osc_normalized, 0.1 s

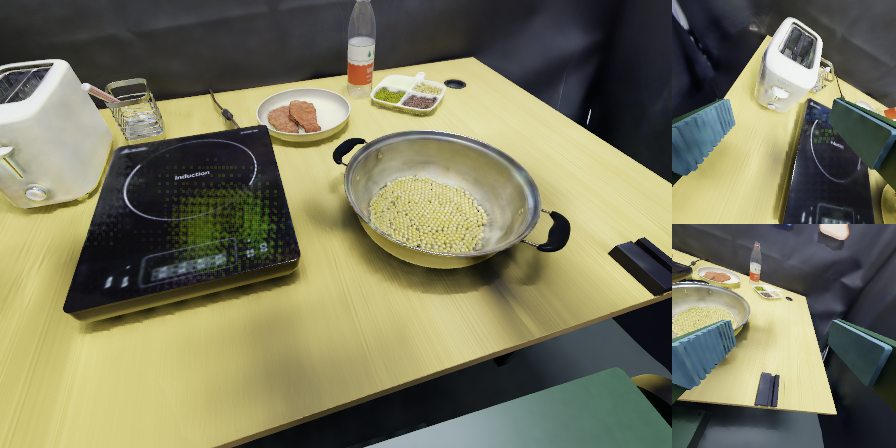R 263 -479 243, 93 -4 -37, 9 -95 31, 86. L 541 369 234, 76 -1 -65, 30 -88 36, 86. Base. Head -14 47. Camera 144 -17 389, 66 -16 -74, -25 -97 -1

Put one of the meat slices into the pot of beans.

[0.000, 0.000, 0.000, 0.000, 0.000, 0.000, -1.00, 0.000, 0.000, 0.000, 0.000, 0.000, 0.000, -1.00, 0.031, 0.008, 0.000, 0.000, 0.000]
